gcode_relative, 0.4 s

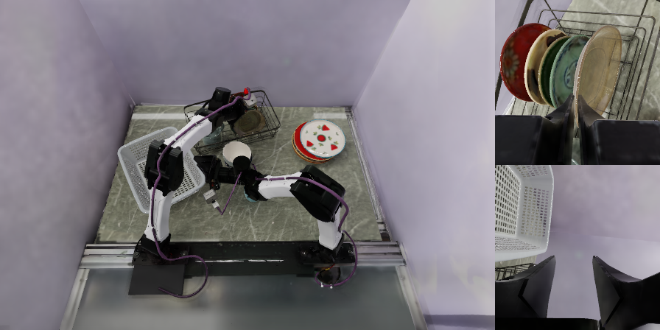R 281 168 206, 15 99 -6, -8 7 99, 49. L 542 15 171, 61 -59 -52, -79 -53 -32, 6. Camera -178 3 969, 51 -2 -86, -1 -100 1

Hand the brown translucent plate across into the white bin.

T1 G91 G1 X0.0 Y0.0 Z0.0 A0.0 B0.0 C0.0 S47.7
T2 G91 G1 X-16.9 Y1.3 Z48.7 A0.0 B-0.1 C0.6 S0.0
